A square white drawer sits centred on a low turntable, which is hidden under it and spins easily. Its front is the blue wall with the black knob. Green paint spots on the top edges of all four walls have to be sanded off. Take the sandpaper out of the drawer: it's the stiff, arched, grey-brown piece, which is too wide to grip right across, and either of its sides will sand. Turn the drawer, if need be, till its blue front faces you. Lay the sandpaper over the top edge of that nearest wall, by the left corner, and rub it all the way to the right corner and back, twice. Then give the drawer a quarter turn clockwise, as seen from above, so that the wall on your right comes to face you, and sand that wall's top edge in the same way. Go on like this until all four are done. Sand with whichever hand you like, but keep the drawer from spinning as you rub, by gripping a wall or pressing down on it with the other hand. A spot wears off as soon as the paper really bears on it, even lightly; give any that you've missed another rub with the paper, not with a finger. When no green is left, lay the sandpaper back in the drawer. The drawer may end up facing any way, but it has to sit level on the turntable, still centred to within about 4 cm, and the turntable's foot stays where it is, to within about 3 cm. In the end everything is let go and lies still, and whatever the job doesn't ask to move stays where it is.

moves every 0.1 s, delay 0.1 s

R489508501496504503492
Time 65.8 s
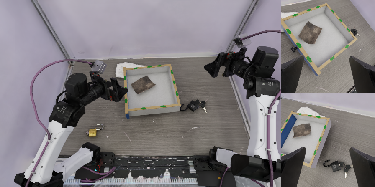C558 R573640378456529585590519541090 L471648357561531573579472446091

R479516503493507506492
R468523504490511509483
R466522505490514511488
R477510506494515509492
R480507508494518510489
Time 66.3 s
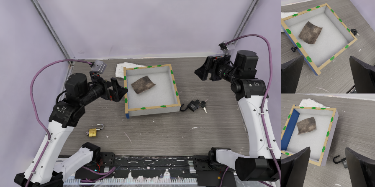C558 R562651378457540581590529533071 L471648357561531573579472446091

R479508510494519511489
R479508510495517510492
R476513510494517511490
R476515514493519512491
R478514514493517511493
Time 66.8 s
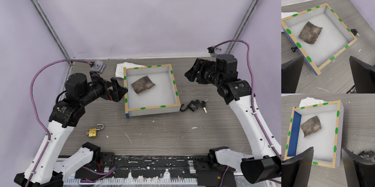C558 R551657378466546582590539516055 L471648357561531573579472446091

R475516514492517511492
R475517514492519512492
R477513512494517511494
R473515512493517512494
R473517513492519512495
